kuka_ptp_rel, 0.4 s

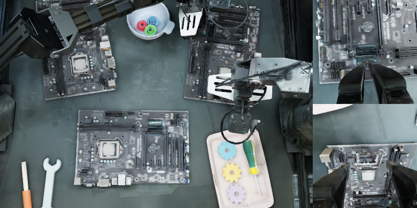R joints -13 -10 42 0 57 -96, 59 -216 67, 0 0 -100, 12 99 0, 57. L joints 29 60 -55 -22 58 42, 269 -160 32, -7 -55 -83, -99 13 1, 0. Camera -122 2 865, 19 -3 -98, 0 -100 3

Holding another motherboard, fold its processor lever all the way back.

R: PTP_REL {A1 -0.09, A2 0.01, A3 0.04, A4 0.00, A5 -0.04, A6 -0.11}
R: GRIP(56.2)
L: PTP_REL {A1 0.00, A2 0.00, A3 0.22, A4 -0.02, A5 -0.16, A6 0.10}
